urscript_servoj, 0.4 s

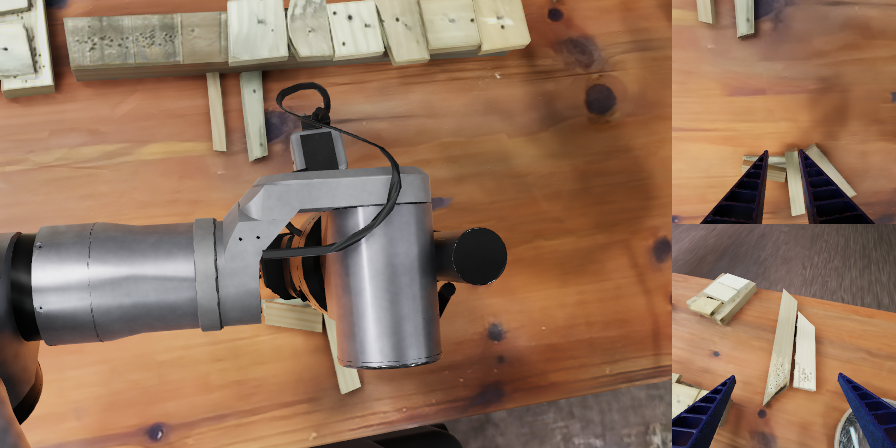R joints -22 -39 -9 -104 -46 68 -97, 533 -321 189, 76 21 -61, 27 -96 1, 103. L joints -59 34 -70 -119 49 95 -4, 255 36 52, 16 -1 -99, 1 -100 2, 33. Camera 186 162 844, 12 -18 -98, -15 -97 16
servoj([-0.3877, -0.6786, -0.1633, -1.8119, -0.8059, 1.1898, -1.6912]) # right
rq_move(0) # right
servoj([-1.0237, 0.5869, -1.2184, -2.0722, 0.8521, 1.6525, -0.0742]) # left
rq_move(174) # left

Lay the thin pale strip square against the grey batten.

servoj([-1.0298, 0.5522, -1.2797, -2.1211, 0.8735, 1.6689, -0.1937]) # left
rq_move(171) # left
